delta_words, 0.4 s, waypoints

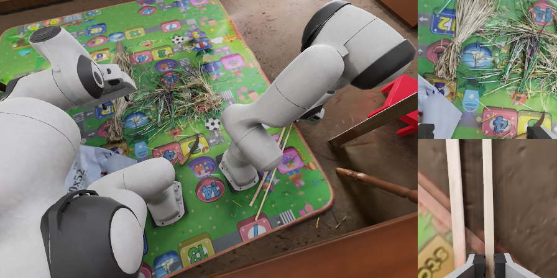R 495 839 450, -2 100 -1, 89 2 -46, 7. L -363 526 360, 0 100 4, 91 -2 41, 78. Camera 860, 0 93 37, 100 0 0

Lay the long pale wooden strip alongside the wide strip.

R right 4 down 5 near 6 ccw 1 tipright 1 close 7
